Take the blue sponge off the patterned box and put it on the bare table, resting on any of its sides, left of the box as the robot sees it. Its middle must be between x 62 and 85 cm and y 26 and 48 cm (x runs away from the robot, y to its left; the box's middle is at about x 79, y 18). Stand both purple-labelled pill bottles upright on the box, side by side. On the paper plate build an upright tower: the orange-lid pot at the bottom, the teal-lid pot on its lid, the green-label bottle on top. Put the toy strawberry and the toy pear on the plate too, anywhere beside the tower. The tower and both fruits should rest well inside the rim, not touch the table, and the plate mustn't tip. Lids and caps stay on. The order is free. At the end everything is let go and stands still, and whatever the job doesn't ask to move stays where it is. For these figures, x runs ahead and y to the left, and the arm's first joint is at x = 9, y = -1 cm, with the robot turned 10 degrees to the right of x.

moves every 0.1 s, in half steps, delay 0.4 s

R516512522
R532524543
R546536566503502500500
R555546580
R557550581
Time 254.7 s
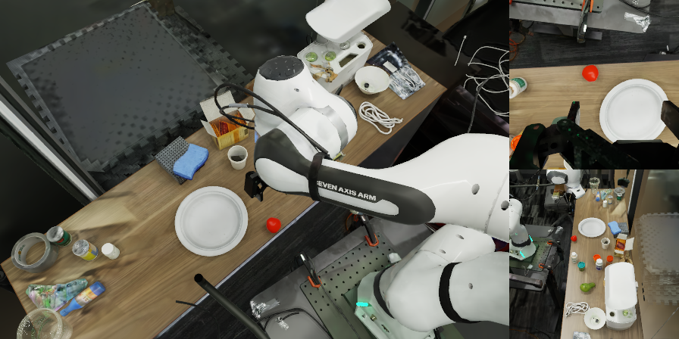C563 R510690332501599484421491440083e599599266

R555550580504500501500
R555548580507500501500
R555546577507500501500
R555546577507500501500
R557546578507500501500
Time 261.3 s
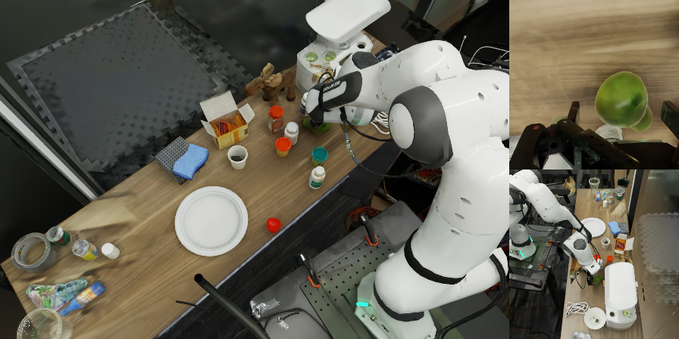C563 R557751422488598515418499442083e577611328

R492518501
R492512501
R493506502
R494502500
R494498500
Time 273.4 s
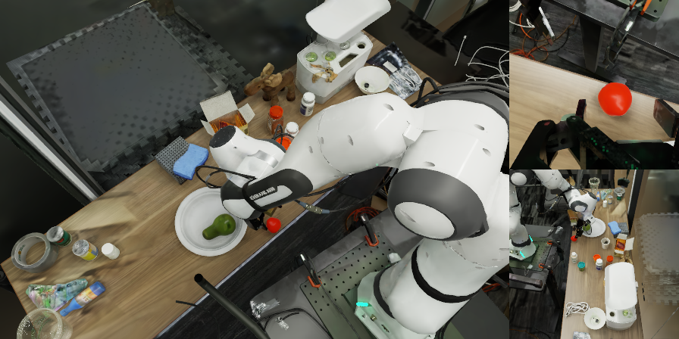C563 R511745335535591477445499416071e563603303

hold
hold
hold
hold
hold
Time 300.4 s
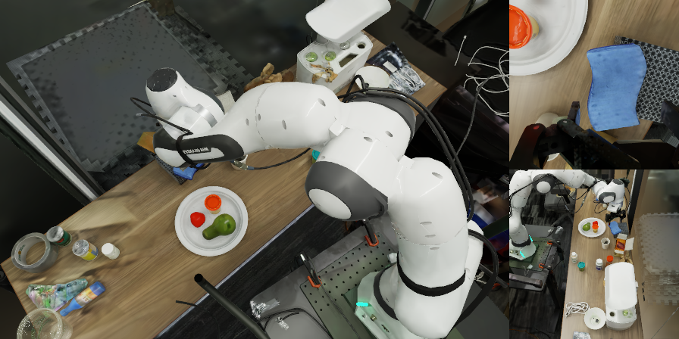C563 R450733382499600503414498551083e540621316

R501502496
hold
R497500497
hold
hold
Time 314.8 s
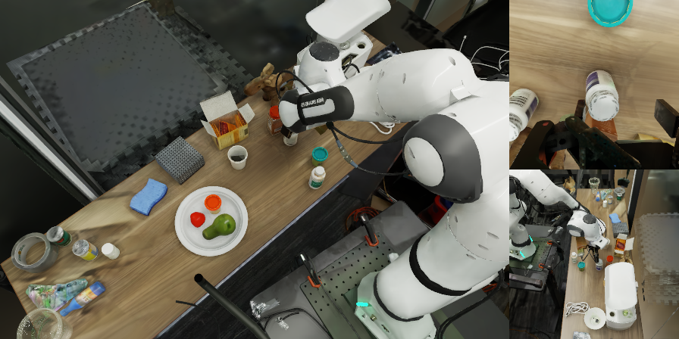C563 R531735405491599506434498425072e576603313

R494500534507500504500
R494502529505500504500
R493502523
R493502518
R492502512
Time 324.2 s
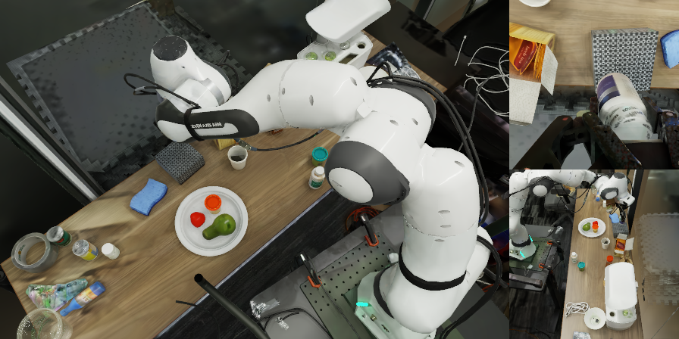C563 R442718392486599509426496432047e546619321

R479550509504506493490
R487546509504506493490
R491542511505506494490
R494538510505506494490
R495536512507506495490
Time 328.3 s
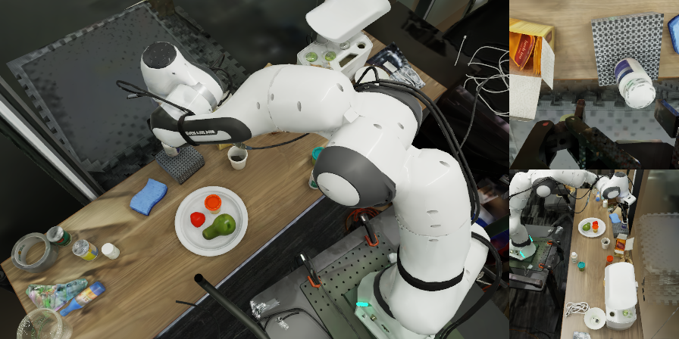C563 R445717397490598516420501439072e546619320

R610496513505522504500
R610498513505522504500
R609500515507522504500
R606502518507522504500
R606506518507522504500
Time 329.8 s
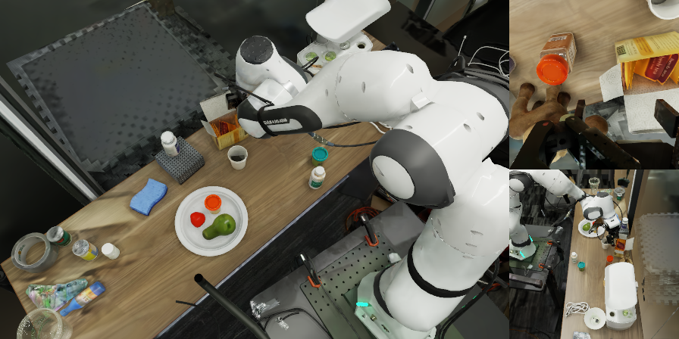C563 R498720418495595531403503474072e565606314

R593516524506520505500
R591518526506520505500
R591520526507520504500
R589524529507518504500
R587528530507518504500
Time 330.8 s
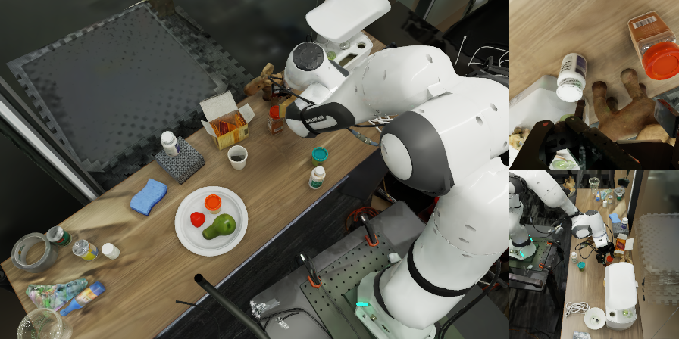C563 R532727431500591541400501498072e570606318

R532520515502506501500
R528518514
R525516514
R522514511502504501500
R519514511
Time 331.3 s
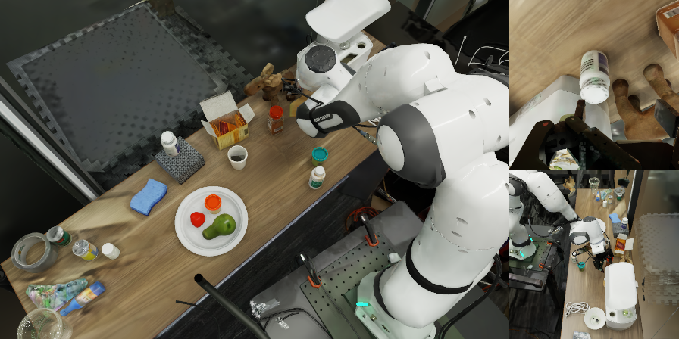C563 R539730434502591542400501503072e570607320

R516514512
R516514512
R518516513
R518516513
R514512512
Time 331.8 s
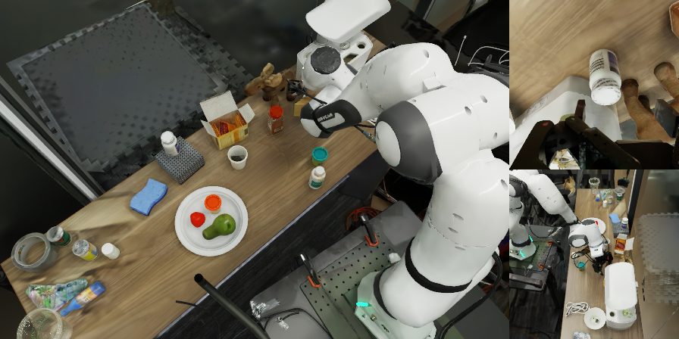C563 R542732436502590543400500504072e570608322

R509508511
R505506510
R503504508
R502504507
R500502506
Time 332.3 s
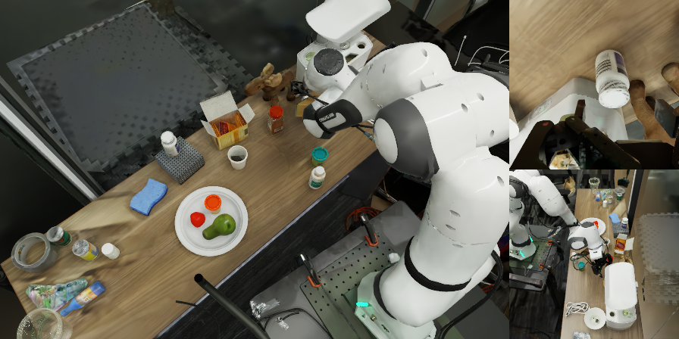C563 R544734436502590543400500505072e570609323

hold
hold
hold
hold
hold
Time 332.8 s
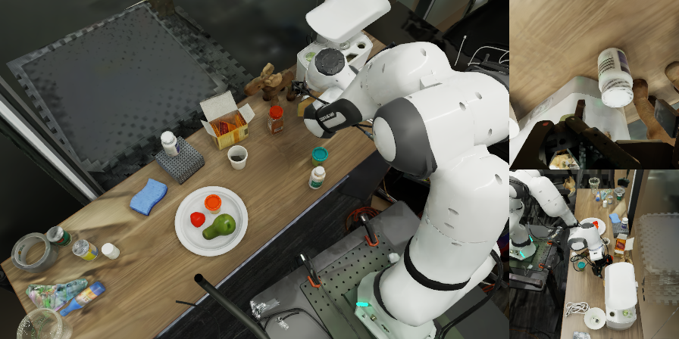C563 R545735438502590543400500505072e570610324

hold
hold
R502526504
R501546508
R499548510
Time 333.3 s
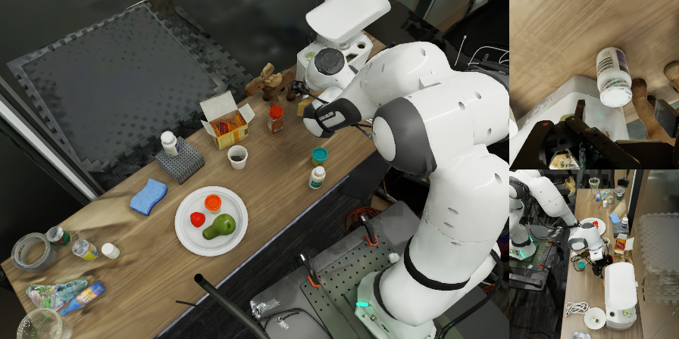C563 R545735438502590543400500505072e570610325

R498552514
R498548517
R498542517
R500536516
R501526514
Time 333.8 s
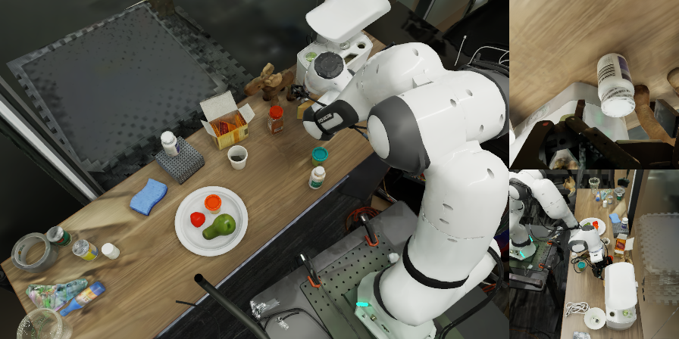C563 R545740438502591542400500504072e569612328

R501520511
R501516511
R499516510
R501518508
R501520508
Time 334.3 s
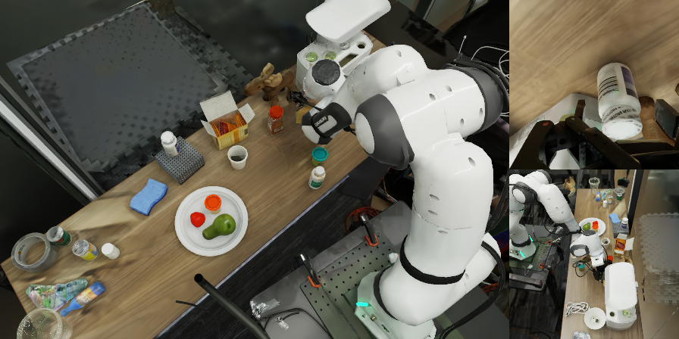C563 R545747440502591542400500504072e566616332

R501514508
R500508506
R500502506
R499498504
R500498503
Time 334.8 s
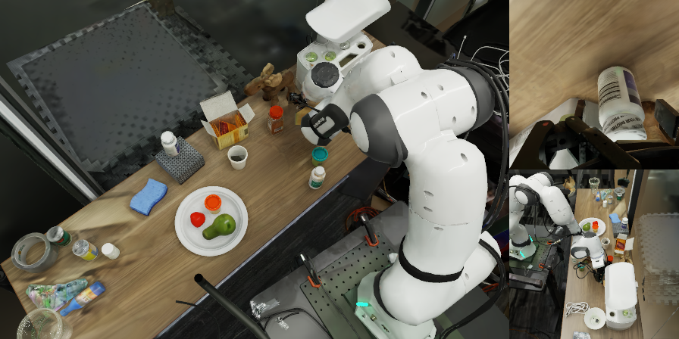C563 R545750441502591542400500504072e565618334

hold
hold
hold
hold
hold
hold
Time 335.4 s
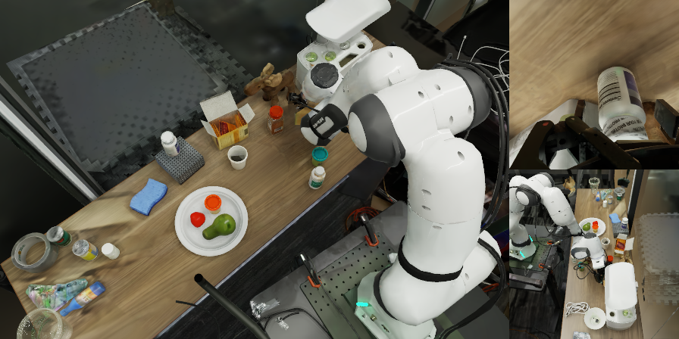C563 R545751441502590543400500504072e565619335

hold
hold
hold
hold
hold
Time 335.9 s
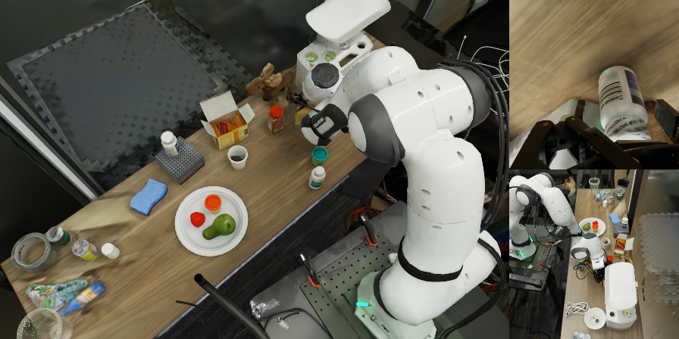C563 R545751441502590543400499505072e565619335

R503500500500500500460
R500500500500500500460
R500500500500500500460
R500498500500500500460
R500498500500500500460
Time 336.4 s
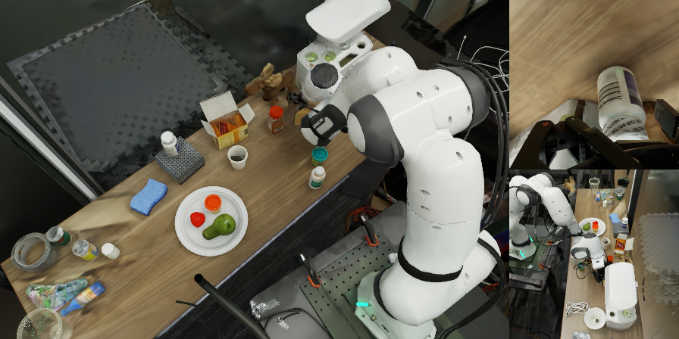C563 R545751441502590543400500505070e564619335

R500498500500500500460
R500484500500500500460
R500470500500500500460
R501446498
R503422497
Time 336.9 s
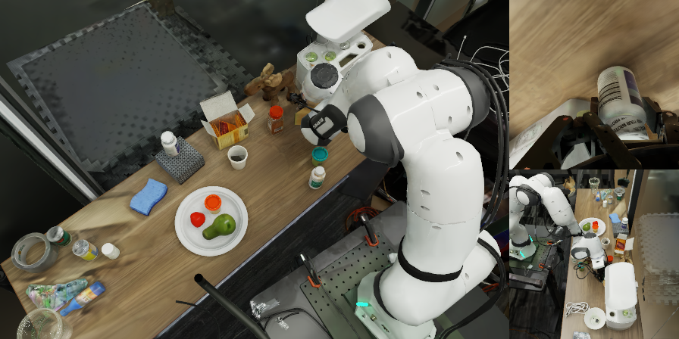C563 R545751441502590543400500505046e564619334

R504402493
R506388487
R503384479
R501384472493498499490
R488394455493496499490
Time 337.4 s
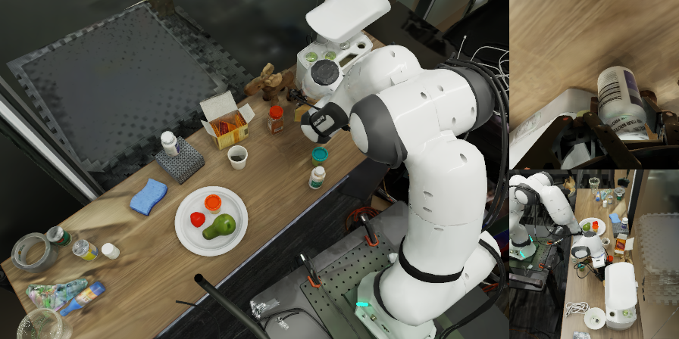C563 R544744444501589545400499506046e566616332

R476406442493494499490
R461422426493492499490
R450434417493490499490
R442446411493488499490
R440452411493490499490
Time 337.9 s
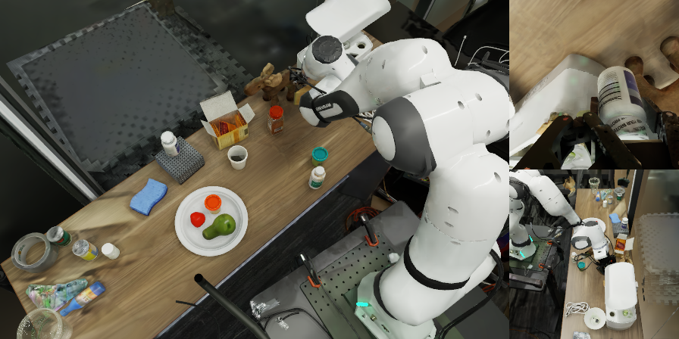C563 R542725444502589546400499506046e571609323

R440460411494490498490
R438464412496490499490
R436468415496490499490
R437472417496490499490
R435474420495490496490
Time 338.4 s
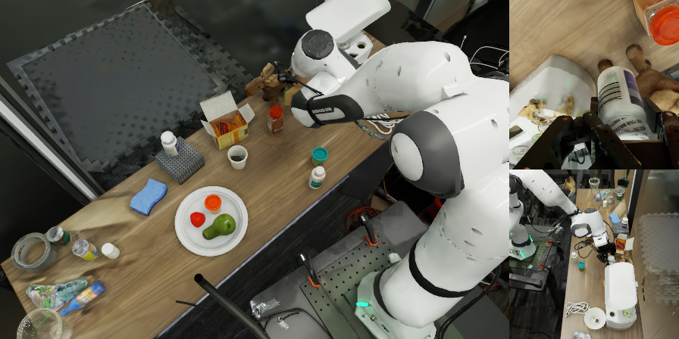C563 R530716433498590545400499499046e573604314

R435476423495490496490
R433480424497490497490
R434482427497488497490
R435486428497488497490
R434486430495488496490
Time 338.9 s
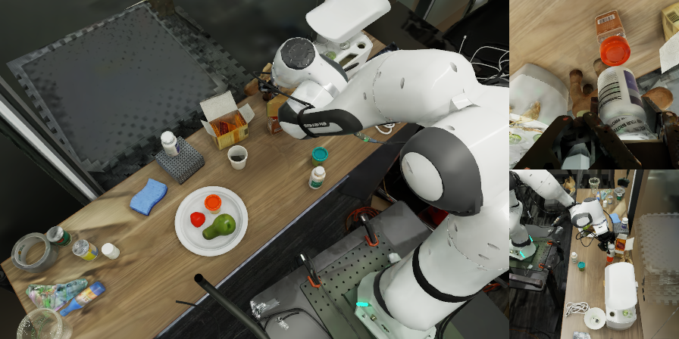C563 R514712422495590544400499491046e573602308

R434488433495490496490
R431488436498490496490
R429490441498490496490
R426492444498488496490
R424496450498488496490
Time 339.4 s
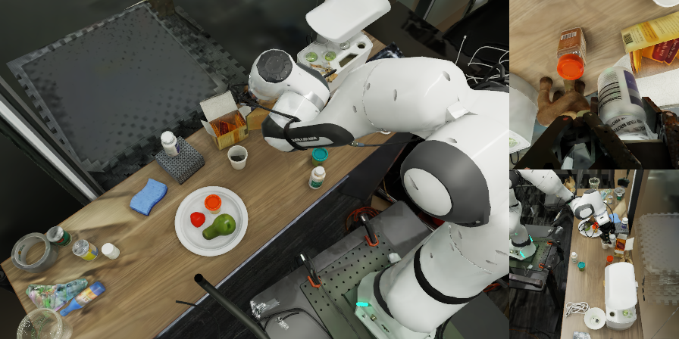C563 R499711411491590543401498483046e572601306

R422500456498490496490
R419508459500490494490
R416512462500490494490
R415518464500490494490
R414520465498490496490
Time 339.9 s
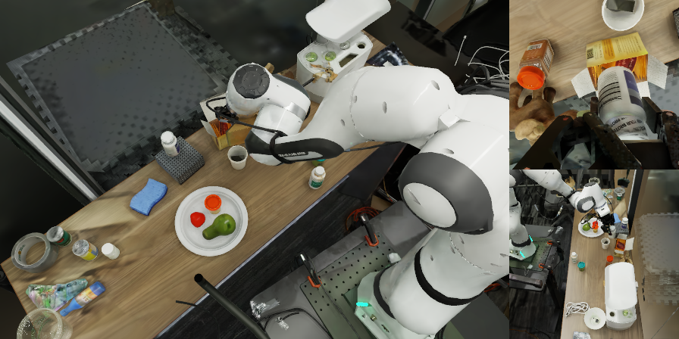C563 R484711400487590542403497475046e568601304

R414524468498490496490
R413526470500492494490
R414532471500492494490
R413536472500492494490
R416544475500492494490
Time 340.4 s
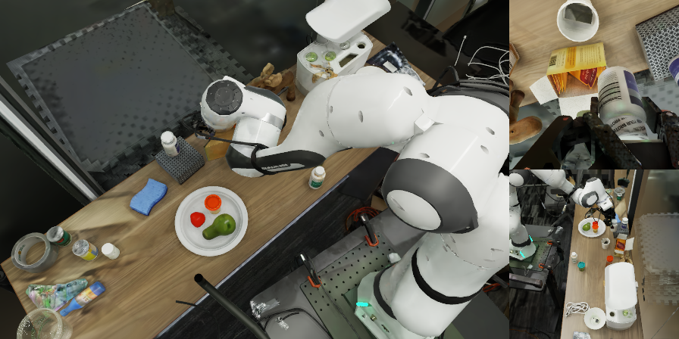C563 R468714392484590541406498467046e562604306

R423548479500494494490
R444536489500496494490
R457538495
R467536498500498497490
R473536498
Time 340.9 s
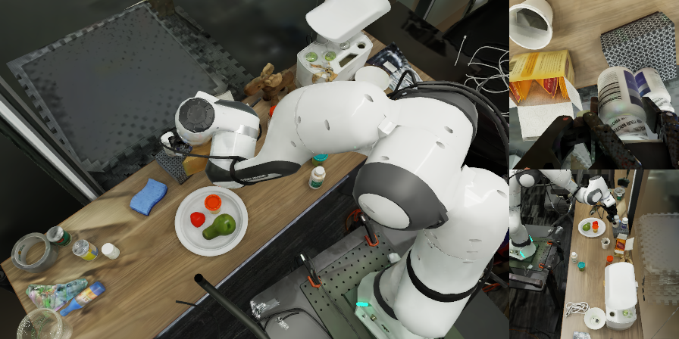C563 R452721386482590540408498461046e553609309

R476534498500498497490
R480522499
R484518500
R489514501
R492514501
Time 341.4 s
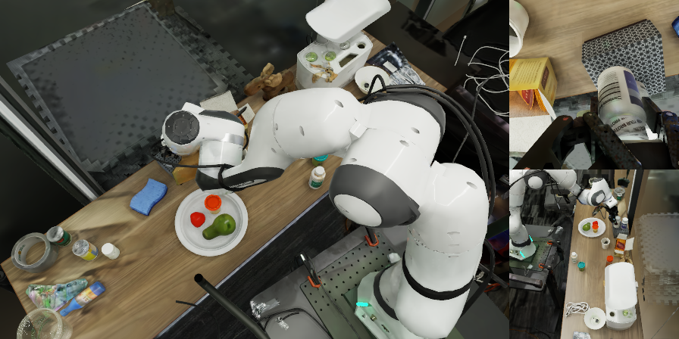C563 R447729384483590539408500460046e547613311

R492516501
R493516502
R493516502
R493512502
R493506502
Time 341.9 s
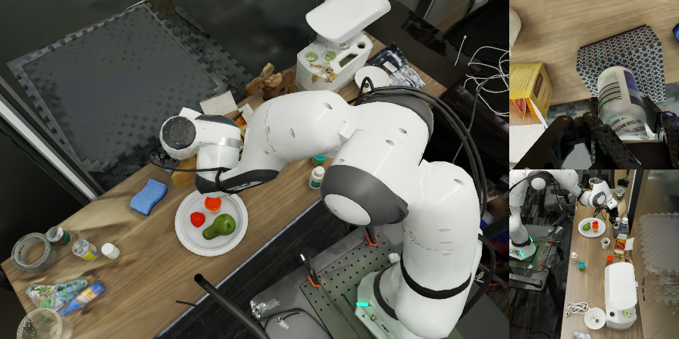C563 R446733384483591539409501459046e544616313

R493500502
R493498502
R493496502
R494496500
hold
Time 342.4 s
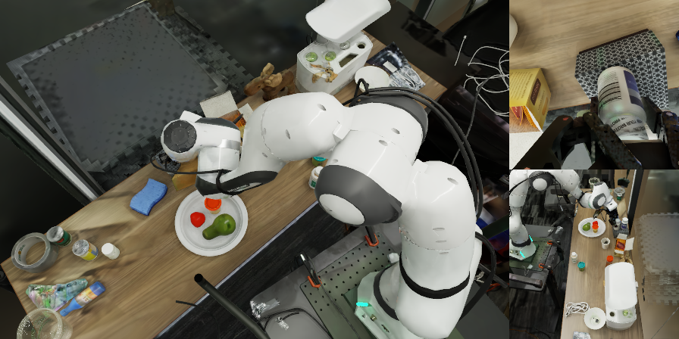C563 R445736384483591539409501459046e543617313

hold
hold
hold
R500502500500500500537
R500500500500500500537
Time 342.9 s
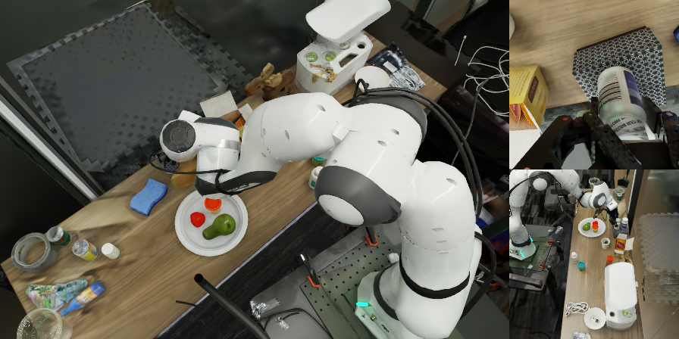C563 R444735384483590539409500459046e543617313

R500500500500500500537
R500500500500500500530
R503486497500500500521
R505472494500500500512
R512448489
R519428484
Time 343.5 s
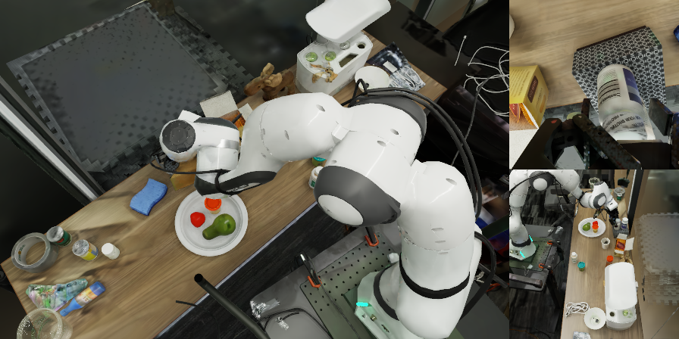C563 R444735384483590539409500459071e543617313

R538414477497500497500
R560408470494500495500
R590422466489500491493
R611436466488498490493
R625458471485498490495
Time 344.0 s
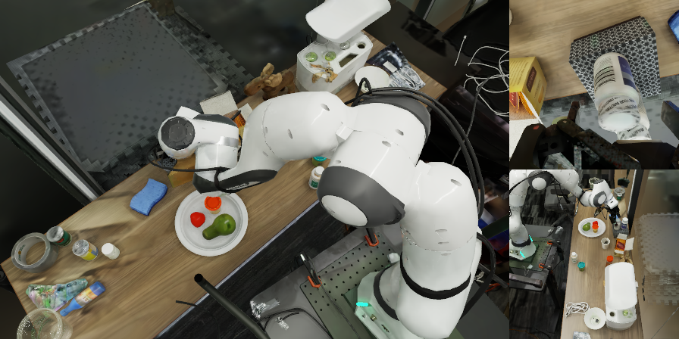C563 R443728385480589541409498460083e545614311

R634474473485498490500
R636488474485498490500
R634496473485498490500
R630502472485498490500
R626504474484496491500
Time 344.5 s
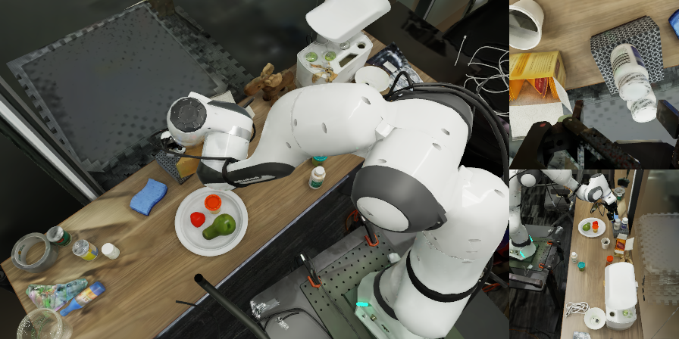C563 R455717384482591537408498461076e555607307

R624508475484496491500
R622508478484496491500
R620512480485496493500
R619512481485498493500
R619514481484498491500
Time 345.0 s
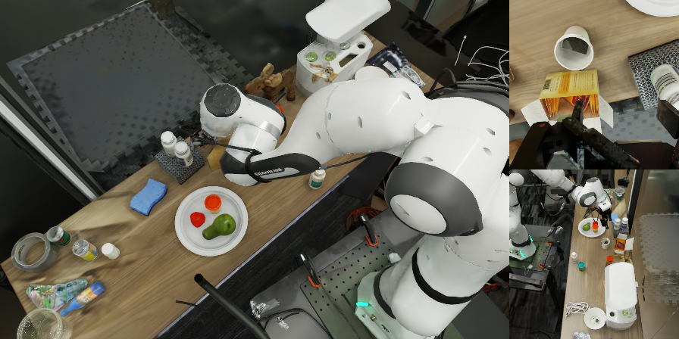C563 R475719385487595530408499461076e565602304

R618516483482498493500
R616518482482496493500
R615518483482496493500
R614518482482496493500
R611520482484496494500
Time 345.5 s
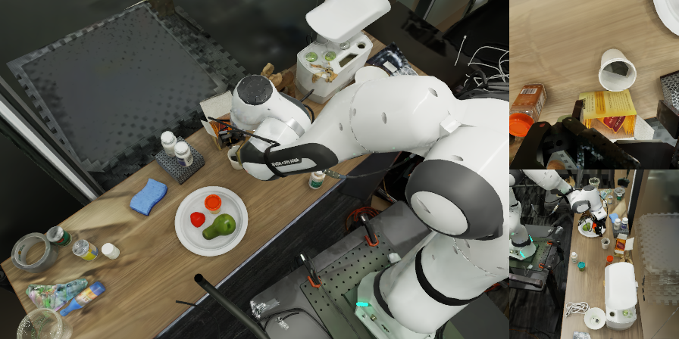C563 R494723386490597522407499462076e571600302

R609520483484496494500
R608520482484496494500
R607522484484498494500
R604522484483498496500
R602522483483496496500
